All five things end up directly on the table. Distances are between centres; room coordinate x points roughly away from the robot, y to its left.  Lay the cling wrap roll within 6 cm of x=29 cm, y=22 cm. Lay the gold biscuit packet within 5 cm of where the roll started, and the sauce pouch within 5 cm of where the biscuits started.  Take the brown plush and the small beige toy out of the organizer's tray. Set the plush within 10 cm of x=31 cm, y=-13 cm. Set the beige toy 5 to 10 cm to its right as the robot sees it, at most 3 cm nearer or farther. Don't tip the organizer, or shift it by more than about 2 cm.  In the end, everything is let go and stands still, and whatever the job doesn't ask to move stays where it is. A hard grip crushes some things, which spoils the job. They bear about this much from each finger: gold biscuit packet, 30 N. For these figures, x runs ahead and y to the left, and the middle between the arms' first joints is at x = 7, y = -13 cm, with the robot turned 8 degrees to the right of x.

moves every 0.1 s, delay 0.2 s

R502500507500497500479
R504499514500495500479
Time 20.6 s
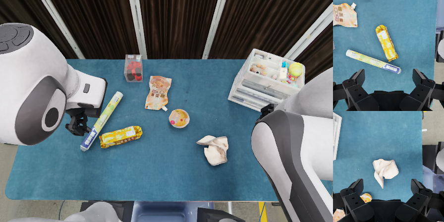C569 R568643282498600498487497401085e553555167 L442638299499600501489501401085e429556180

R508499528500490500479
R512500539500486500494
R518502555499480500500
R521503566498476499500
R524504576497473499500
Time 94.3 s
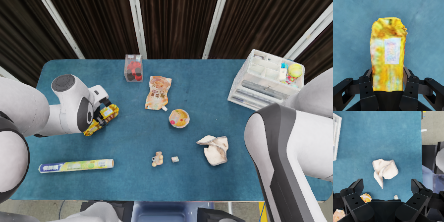C569 R568643282499600497487497401085e541556169 L423709321501600500565500424049e429556253

hold
L500497499
L500498498
L500498498
L500498498
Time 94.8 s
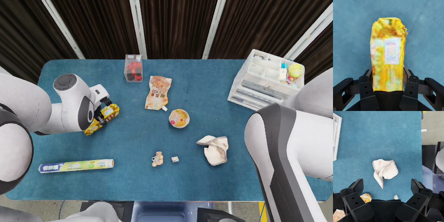C569 R568643282499600497487497401085e541556169 L422711323501600500564500423049e428558256

L500498498
L500498498
L500498498
L500498498
L500498498
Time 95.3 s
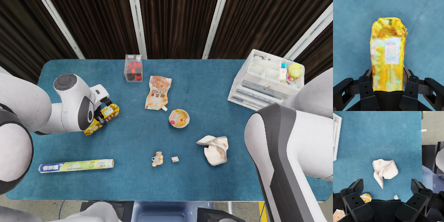C569 R568643282499600497487497401085e541556169 L422711323500600500564500423049e428558256

L500498498
L500498498
L500498498
L500498498
L500498498
L500498498
L500498498500500500512
L500498498500500500512
L500498498500500500511
L500498499
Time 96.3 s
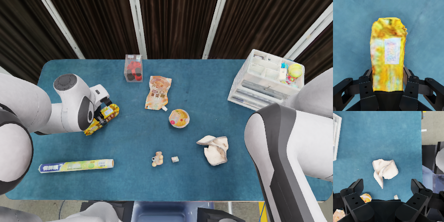C569 R568643282499600497487497401085e541556169 L422711322500600500565500424055e428557256

hold
hold
hold
hold
hold
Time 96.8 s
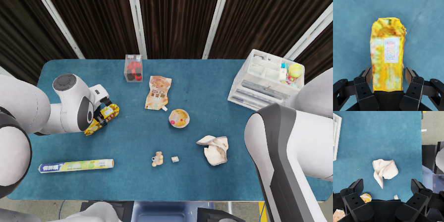C569 R568643282499600497487497401085e541556169 L422710322500600500565500424061e429557254

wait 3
L500494501
L500486501
L501470501
L501456502
L514444505501502500481
L528438508501504500481
L550453513501518499482
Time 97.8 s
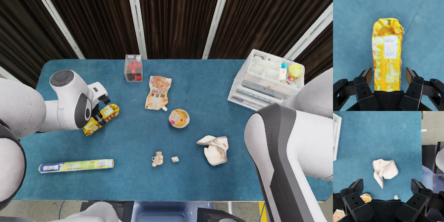C569 R568643282499600497487497401085e541556169 L422706322500600499565499424061e429555251

L567470517501531499500
L577488520501541498500
L580500522500546498500
L578506524499548498500
L577509527498549499500
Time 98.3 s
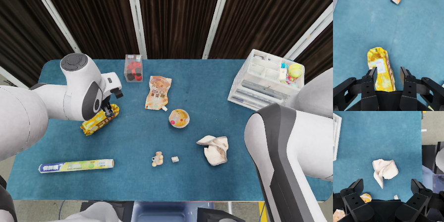C569 R568643282499600497487497401085e541556169 L440689326499600501540501408042e435550238

L576511529498549499500
L577512530498549499500
L576513530498548499500
L574512529498546499500
L566512526497541498500
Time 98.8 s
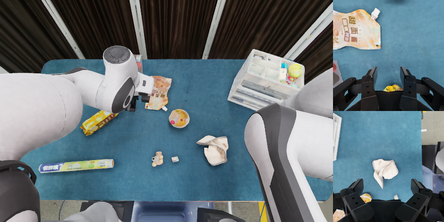C569 R568643282499600497487497401085e541556169 L468688332498600502480501402042e440552244

L558512524497536498500
L544511520498527498500
L534511518498521499500
L523510513498513499500
L516509510498509498500
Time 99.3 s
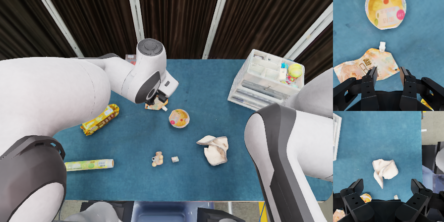C569 R568643282499600497487497401085e541556169 L488689338499600501440500420042e443556253

L512508508499506498500
L510508506499504498500
L510507506499504498500
L510507506499503498500
L509507505499503498500
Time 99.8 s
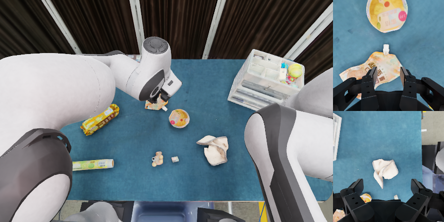C569 R568643282499600497487497401085e541556169 L490689339498600501435500424042e444558255

L508506504
L505504503
L503501501
hold
L500498499
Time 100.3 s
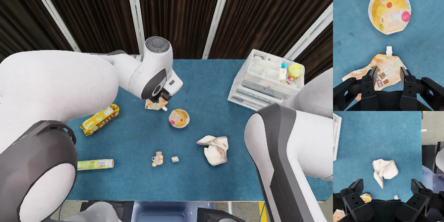C569 R568643282499600497487497401085e541556169 L493691341500600500432500427042e445559258

L500497499
L500498498
L500498498
L500498498
L499498498
L499498498
L499498498
L499498498
L499498498
L499498498
L499499498
L499499497
L499500497
L499500498
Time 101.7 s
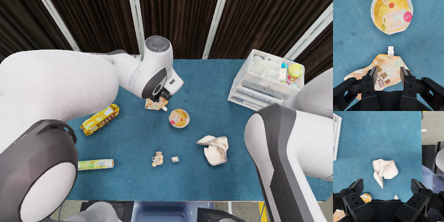C569 R568643282499600497487497401085e541556169 L493691341500600500432500426042e445560258

hold
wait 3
L504506496
L508511491
L512522486
L515532483
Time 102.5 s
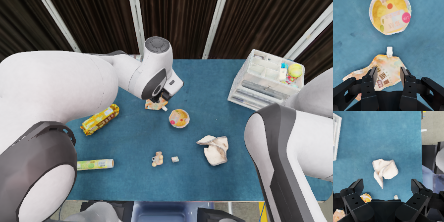C569 R568643282499600497487497401085e541556169 L493691340500600500432500426042e445559258

L512538487
L508543494
L504544501
L501543506
L500538508501498502500
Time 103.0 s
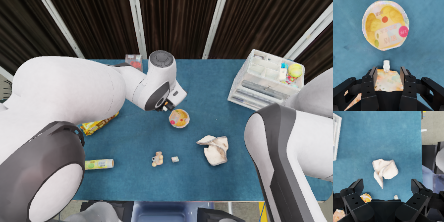C569 R568643282499600497487497401085e541556169 L497698333502600500431501427042e447560259

L501532509
L502526509
L503523510
L504518511
L504515511
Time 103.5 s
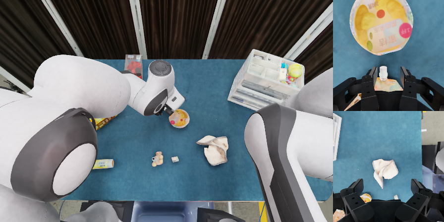C569 R568643282499600497487497401085e541556169 L496709332502600499432501426042e448565265

L504512511
L503511511
L503510511
L503510511
L504510510
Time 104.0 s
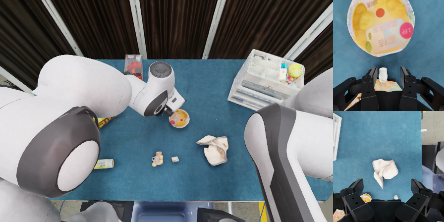C569 R568643282499600497487497401085e541556169 L496711332502600499432501426042e449566266

L503509507
L502506504
L500502501
L499498500
L498496499
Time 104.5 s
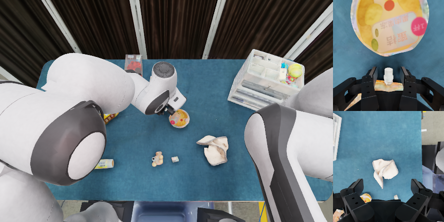C569 R568643282499600497487497401085e541556169 L497714335501600500433500426042e450569269

L498495498
L498496498
L498496498
L498496498
L498496498
L498496498
L498497497
L498498496
L498499496
L498500496
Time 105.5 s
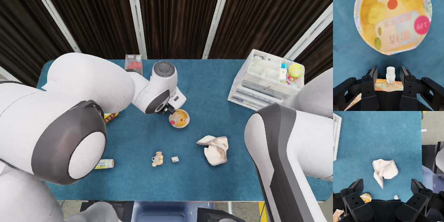C569 R568643282499600497487497401085e541556169 L498713336501600501433501426042e450569270

L498500497
L499500498
hold
hold
hold
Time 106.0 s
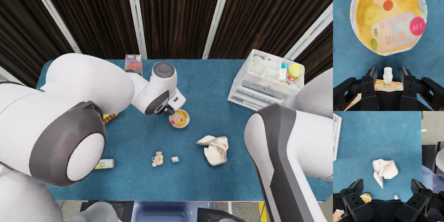C569 R568643282499600497487497401085e541556169 L497713335500600500433500426042e450568269

hold
L500500501499500500460
L500500501499500500460
L501500501500500500460
L501500502500500500475
L501500502500500500484
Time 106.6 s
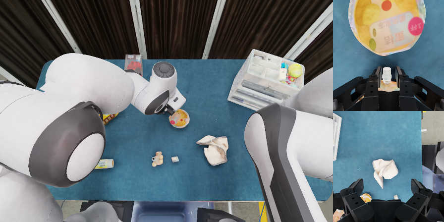C569 R568643282499600497487497401085e541556169 L497713335500600500433500426021e450568269

L501500501500500500484
L501500501500500500484
L501500501
L501500502
L501500501
L501500502
L501500501
L501500501
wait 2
L501494501
L501487501
L501474500
L501462499
L500445497
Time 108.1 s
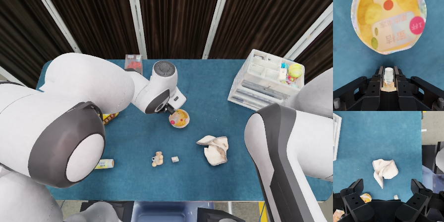C569 R568643282499600497487497401085e541556169 L497712335499600500433499426017e449568268

L498433495
L485441475500492498490
L472454454500484498490
L459474433500475498490
L451489420500469498490
